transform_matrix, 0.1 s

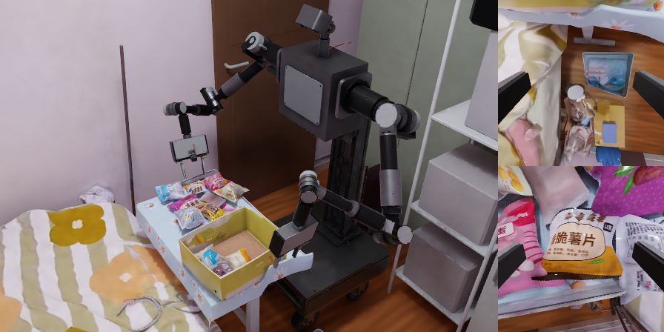R 453 -258 96, 7 41 -91, 99 -16 1, 81. L 494 441 188, 9 -19 -98, -99 -9 -7, 76. Camera 1212 1303 1316, -46 -69 -56, -83 56 0
right matrix: 0.140 0.987 0.074 0.453 0.898 -0.158 0.410 -0.258 0.417 0.009 -0.909 0.096; gripper: 0.081
left matrix: 0.079 -0.993 0.089 0.494 -0.977 -0.095 -0.189 0.441 0.197 -0.072 -0.978 0.188; gripper: 0.076

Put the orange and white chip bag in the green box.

right matrix: 0.148 0.986 0.073 0.452 0.900 -0.165 0.403 -0.258 0.410 0.006 -0.912 0.093
left matrix: 0.079 -0.993 0.088 0.495 -0.976 -0.095 -0.194 0.437 0.201 -0.071 -0.977 0.188
